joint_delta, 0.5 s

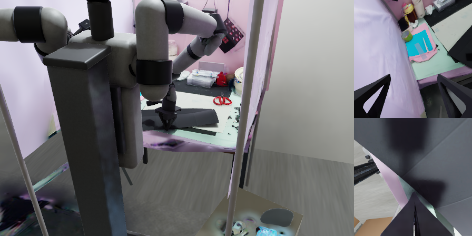R joints -74 22 -107 -89 74 45 -7, 305 -64 11, -14 6 -99, 92 -36 -15, 0. L joints -127 108 -125 -141 64 35 11, 276 266 315, 78 2 -63, -30 -87 -40, 89. Camera -730 -434 720, 82 26 -52, 30 -95 0

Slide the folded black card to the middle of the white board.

R505475515526503513490500
